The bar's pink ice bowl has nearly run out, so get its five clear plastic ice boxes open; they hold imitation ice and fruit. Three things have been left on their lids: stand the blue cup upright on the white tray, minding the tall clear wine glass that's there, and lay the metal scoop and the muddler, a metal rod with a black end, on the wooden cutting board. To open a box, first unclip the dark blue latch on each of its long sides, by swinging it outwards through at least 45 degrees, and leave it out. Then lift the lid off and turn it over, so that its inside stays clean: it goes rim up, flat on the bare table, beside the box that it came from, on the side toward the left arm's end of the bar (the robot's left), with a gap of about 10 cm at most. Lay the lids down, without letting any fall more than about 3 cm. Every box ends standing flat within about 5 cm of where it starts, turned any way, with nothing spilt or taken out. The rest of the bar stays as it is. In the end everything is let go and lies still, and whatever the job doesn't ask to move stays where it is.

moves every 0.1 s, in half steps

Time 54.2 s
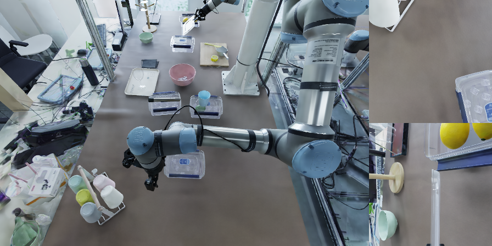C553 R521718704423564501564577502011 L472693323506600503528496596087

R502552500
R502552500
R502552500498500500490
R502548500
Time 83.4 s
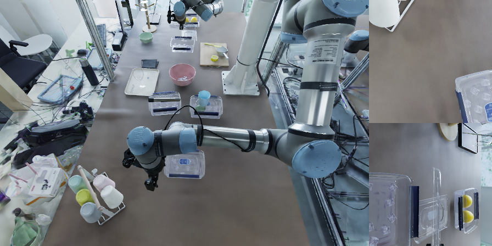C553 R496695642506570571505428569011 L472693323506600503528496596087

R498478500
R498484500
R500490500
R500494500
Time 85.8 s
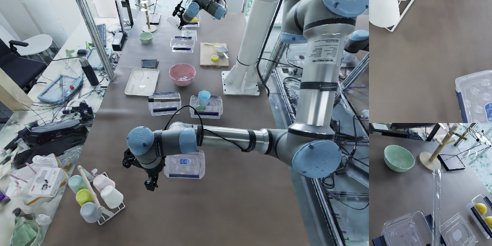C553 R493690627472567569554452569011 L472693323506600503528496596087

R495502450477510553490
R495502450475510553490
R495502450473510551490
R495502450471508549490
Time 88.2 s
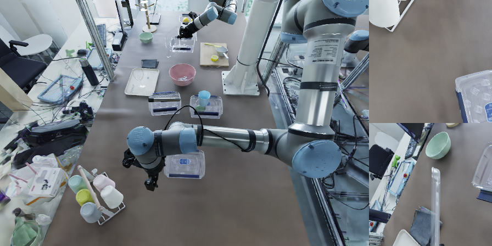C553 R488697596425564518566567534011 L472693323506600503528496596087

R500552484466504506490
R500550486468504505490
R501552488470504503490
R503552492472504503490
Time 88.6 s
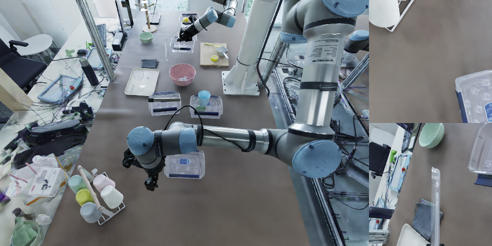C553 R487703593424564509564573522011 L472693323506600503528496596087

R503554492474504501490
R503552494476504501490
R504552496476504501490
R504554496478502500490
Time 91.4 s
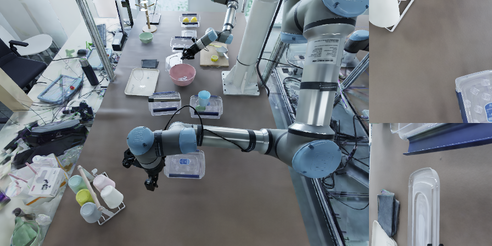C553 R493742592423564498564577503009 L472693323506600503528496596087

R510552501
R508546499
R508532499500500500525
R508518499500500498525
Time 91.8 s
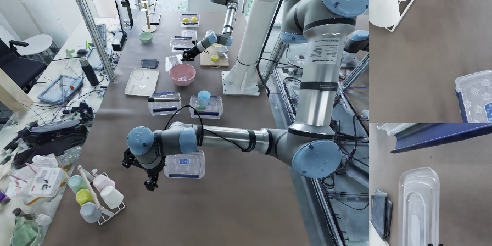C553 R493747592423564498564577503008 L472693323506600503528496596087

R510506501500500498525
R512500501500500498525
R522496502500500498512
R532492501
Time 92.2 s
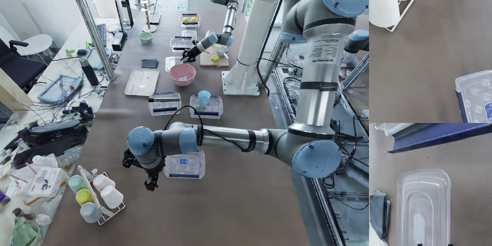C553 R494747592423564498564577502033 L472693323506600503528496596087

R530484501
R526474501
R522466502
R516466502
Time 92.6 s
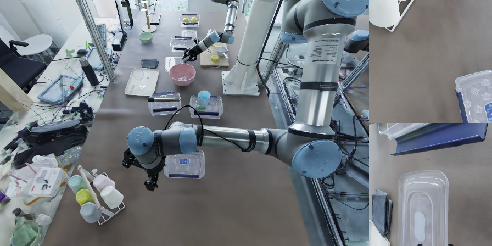C553 R497744592424564498564576502033 L472693323506600503528496596087

R512462501500498500514
R508460499500498500514
R506458499500498500514
R506456497500500498514
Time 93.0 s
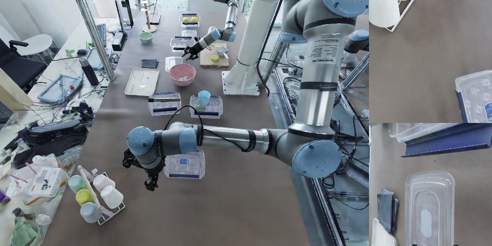C553 R498739592423564497564577503046 L472693323506600503528496596087

R504454498
R502454500
R502458500
R500460498500500496500
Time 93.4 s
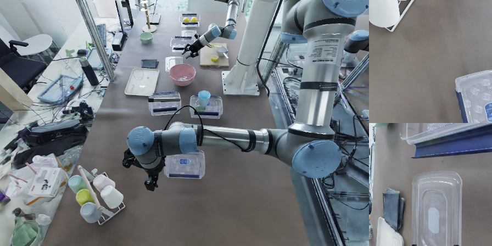C553 R498733592424565497565576502047 L472693323506600503528496596087

R499460494499498494500
R499458492499498492500
R499456490499498490500
R499456488499498488500
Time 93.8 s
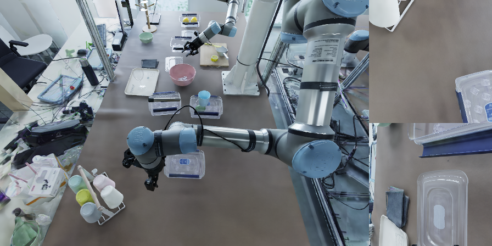C553 R498728591426567496567574502047 L472693323506600503528496596087

R499454488499498488500
R501460488499498490500
R501460488499498490500
R501460488499498490500
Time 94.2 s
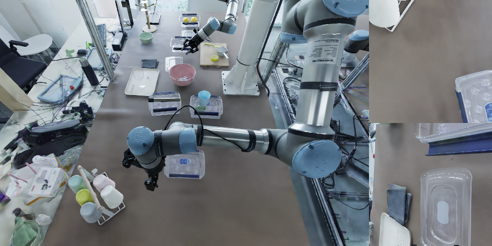C553 R498723589429570496570571503047 L472693323506600503528496596087

R499458486499498490500
R499456486499498488500
R499456486499498488500
R499454486501498488500
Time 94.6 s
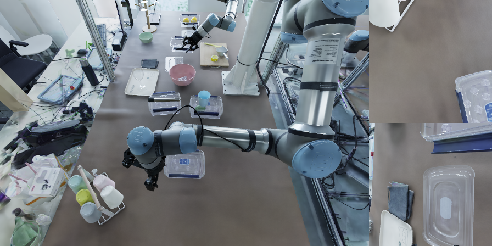C553 R498718588432573495573569503047 L472693323506600503528496596087

R499462488501498490500
R499462488499498490500
R499462486499498490500
R499460486499498490500
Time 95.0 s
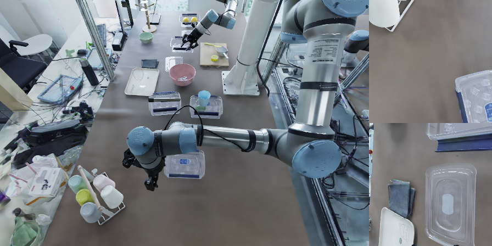C553 R497713586435576494576565503047 L472693323506600503528496596087

R500458486499498488500
R500456486499498488500
R500456486499498488500
R499462488499498490500
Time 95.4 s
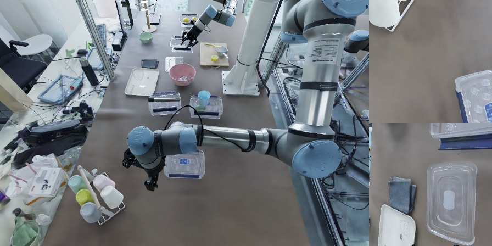C553 R497708584439579493579561504047 L472693323506600503528496596087

R499462488499498490500
R499462486499498490500
R499458486499498490500
R499456486499500488500
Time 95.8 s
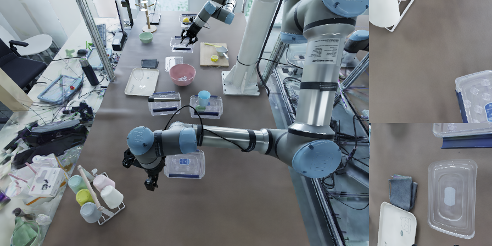C553 R497703583442581492581558504047 L472693323506600503528496596087

R499456486499500488500
R499456486499498488500
R500456484499498488500
R500460486499498490500
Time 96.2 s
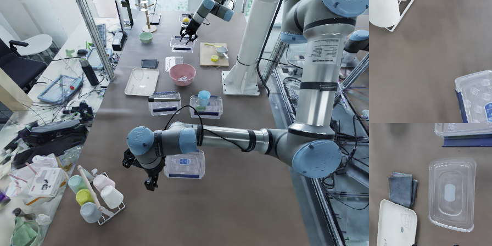C553 R496698581446584492584555504047 L472693323506600503528496596087

R501464488499498490500
R501468490499498492500
R499474492499500494500
R499480494
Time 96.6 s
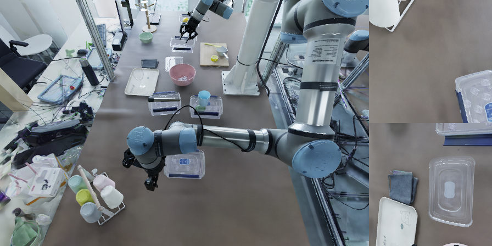C553 R496693580449586491586551504047 L472693323506600503528496596087

R500488496
R502492496
R502496498
hold
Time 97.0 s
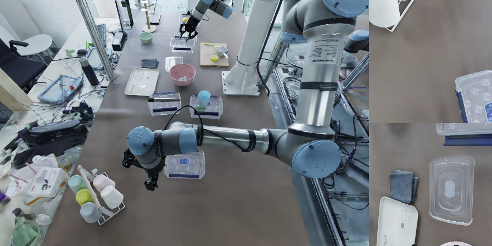C553 R496692579450586491586551504047 L472693323506600503528496596087

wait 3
R497506494502498498500
R490516479504492500500
R477532456510484501500
R462554428516474502500
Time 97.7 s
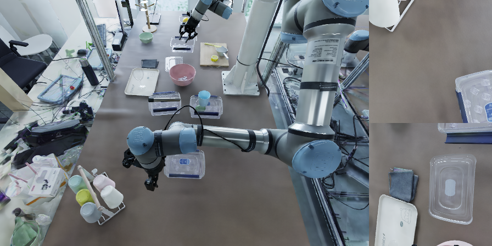C553 R495693577450586491586551507047 L472693323506600503528496596087

R449572395521464504500
R439588362526454503500
R430600331533446505500
R425604303537438506500
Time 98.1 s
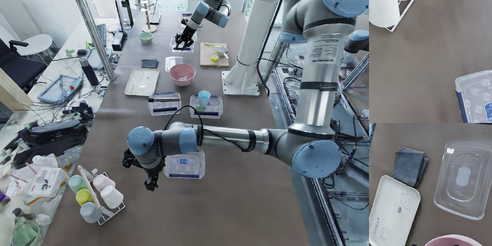C553 R488703562450586491582550527047 L472693323506600503528496596087

R422604281541430506500
R424600263543424507500
R444574313533440507500
R449566304535438506500
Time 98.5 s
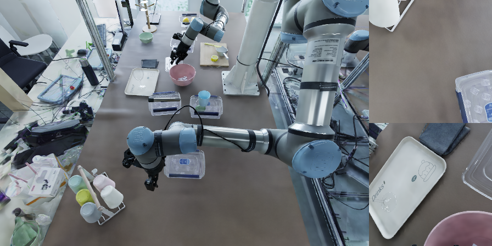C553 R479714536450586491569545557047 L472693323506600503528496596087

R454558296537436506500
R458552275541430508500
R463544263543424507500
R470530260545422507500
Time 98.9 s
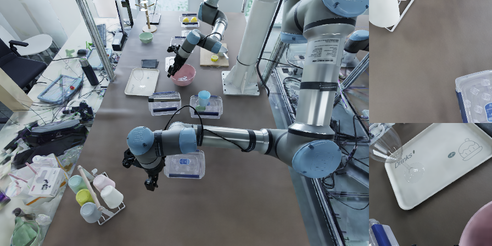C553 R473721510450586491548536580047 L472693323506600503528496596087

R477518269543424507500
R487504284543428507500
R493494306539434508500
R500486331535440506500
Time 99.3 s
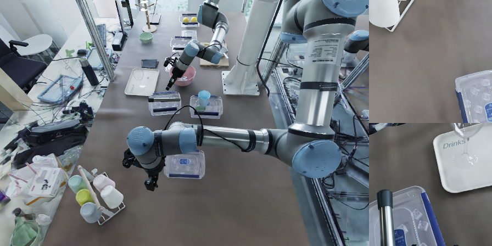C553 R471722484450586491520521596047 L472693323506600503528496596087

R503484359529448505500
R506484389525458503500
R507486419516470502500
R507492449512480503500
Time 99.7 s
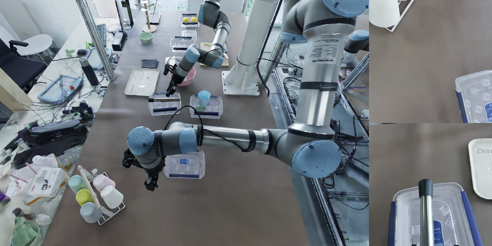C553 R471720471450586491503511599047 L472693323506600503528496596087

R505496469506488501500
R504500483504494502500
R503500492
R504502496
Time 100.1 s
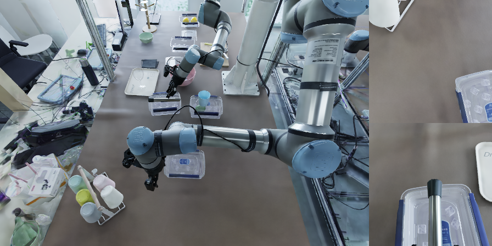C553 R471719467450586491498509600047 L472693323506600503528496596087

R504502498
R504502498
hold
hold
hold
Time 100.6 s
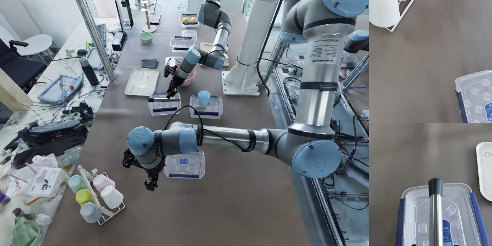C553 R471720467450586492498508600047 L472693323506600503528496596087

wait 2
R494504501
R492510501
R484518502
R480524502
R474528503
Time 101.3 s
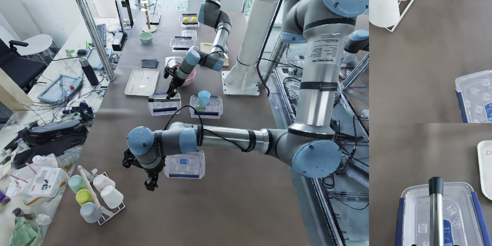C553 R471722467450586492498508600047 L472693323506600503528496596087

R470530503
R470532503
R472532501
R472534501
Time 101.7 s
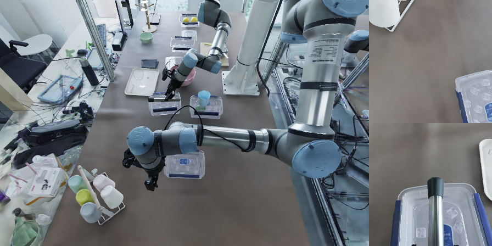C553 R468726467450586492498508600047 L472693323506600503528496596087

R474534501
R476530501
R480526500
R482518500
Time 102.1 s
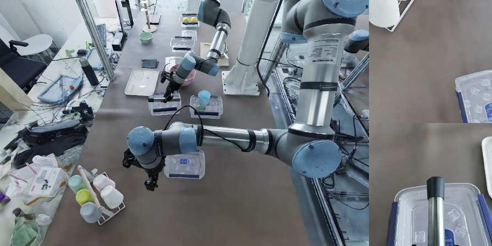C553 R465730466450586492498508600047 L472693323506600503528496596087

R486512501
R488506501500500500460
R492504503500500500460
R494500503500500500460
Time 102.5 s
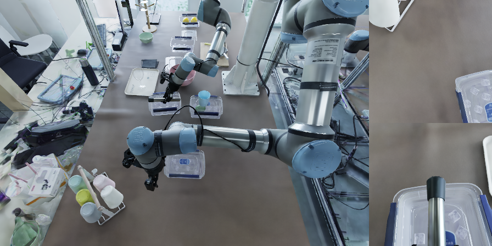C553 R465731466450586492497508600039 L472693323506600503528496596087

R494500503
R494498503500500500470
R494498503500500500478
R496498502500500500478
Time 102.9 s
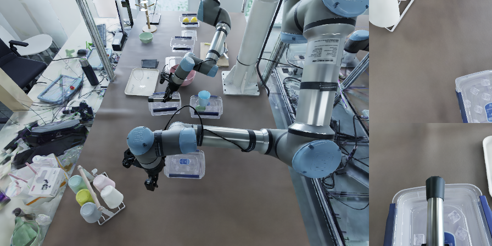C553 R464731467450586492497508600023 L472693323506600503528496596087

R498498500500500500478
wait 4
R502492498
R502486498
R500474498
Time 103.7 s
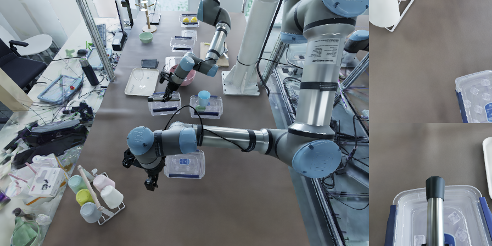C553 R464730466450586491497508600023 L472693323506600503528496596087

R500466500
R500462504
R501464506
R501462506
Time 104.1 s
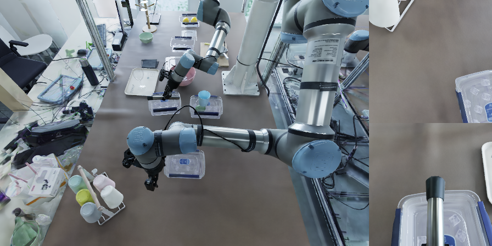C553 R464726466450586491497509600023 L472693323506600503528496596087

R501460508500504500490
R501458508
R501458508
R501456508500506500490
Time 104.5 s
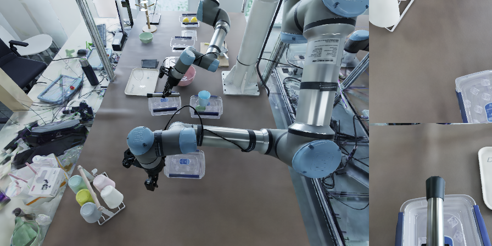C553 R464720466450586492498509600023 L472693323506600503528496596087

R501458508
R503458510500510500490
R503460514500514500490
R506458515500518500490
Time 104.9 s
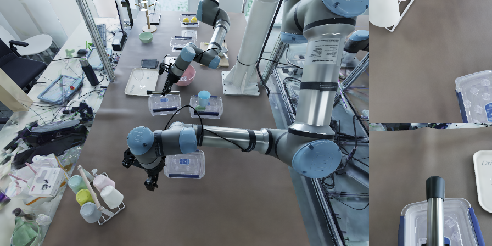C553 R464714467450586493502509600023 L472693323506600503528496596087

R506458517500520500490
R506458517500520500490
R506456517500520500490
R504462516500518500490
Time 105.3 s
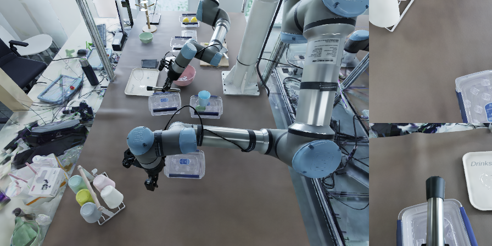C553 R465709469450586498510509599023 L472693323506600503528496596087

R505460513500518500490
R505458513500518500490
R505456513500520500490
R505454513500520500490
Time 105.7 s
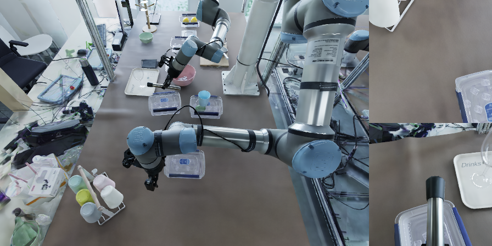C553 R466704471450586502518509598023 L472693323506600503528496596087

R505452513500522500490
R505452513500522500490
R505458512500518500490
R505458512500518500490
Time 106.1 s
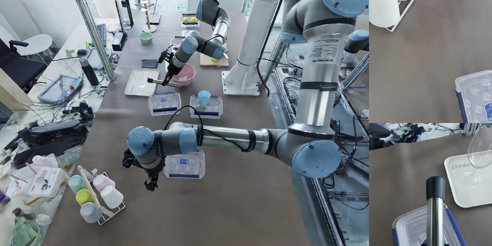C553 R467699472450587506526508596023 L472693323506600503528496596087

R505458513500518500490
R505456513500520500490
R505454513500520502490
R505452513500520502490
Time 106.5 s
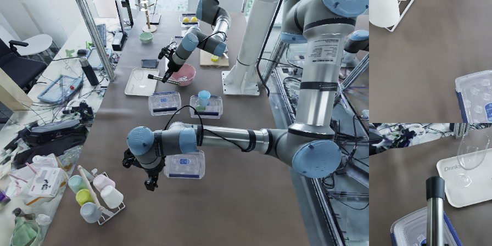C553 R467694474451586510534508594023 L472693323506600503528496596087

R507452513500520502490
R505458512500518500490
R505458513500518500490
R505458513500518500490
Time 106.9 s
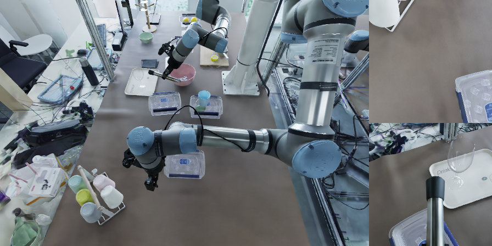C553 R468689475451586514540508591023 L472693323506600503528496596087

R507456513500520500490
R507454513498520500490
R507454513498520500490
R507452513498520500490
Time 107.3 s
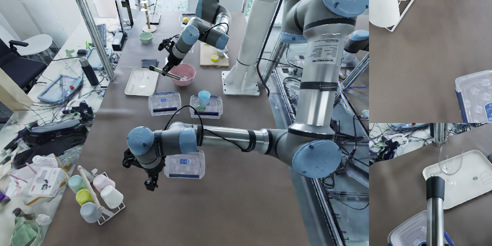C553 R469683477453586518548508587023 L472693323506600503528496596087

R505460512500518500490
R505460512500518500490
R505458512500518500490
R507458513500520500490
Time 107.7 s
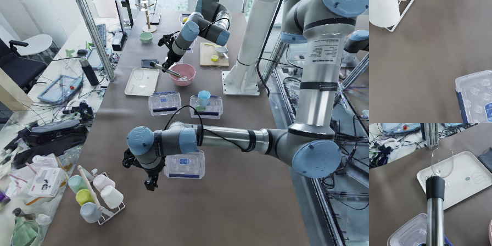C553 R470679478454586521554509584023 L472693323506600503528496596087

R508456515500520500490
R508456515500520500490
R507454513500520500490
R507454513500520500490
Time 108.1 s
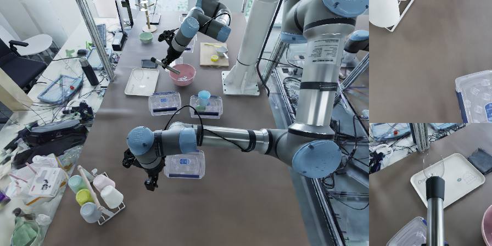C553 R471673480456586525561508579023 L472693323506600503528496596087

R507458511500518500490
R505464512500518500490
R505468512500516500490
R503476510500512500490
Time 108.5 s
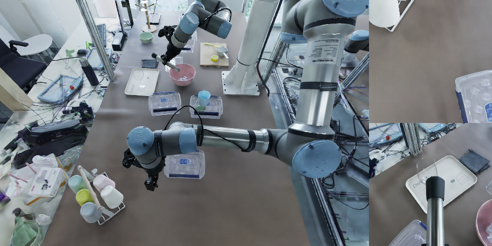C553 R471668481458586528566508574023 L472693323506600503528496596087

R503482508500510500490
R502488504500506500490
R500494502
hold
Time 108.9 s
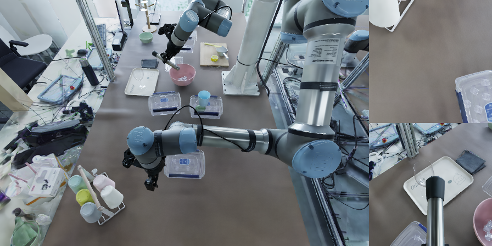C553 R472666482459586529569509572023 L472693323506600503528496596087

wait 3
R503508506
R508526519500504500490
R519554542498510498490
R532590573498518496490
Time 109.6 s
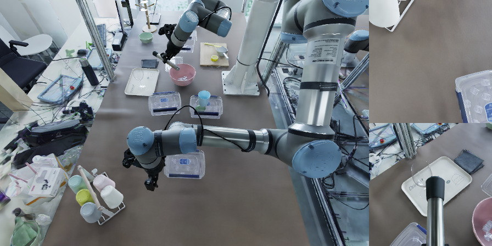C553 R472667483459586530570509571023 L472693323506600503528496596087

R551624605496524496490
R569654639495532494490
R587674674493538495490
R574638643495532494490
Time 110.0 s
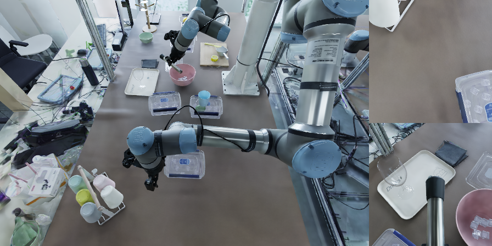C553 R479685499465588533579509561023 L472693323506600503528496596087

R589642670495536494490
R604644700497540494490
R588614666498532496490
R608616700498538496490
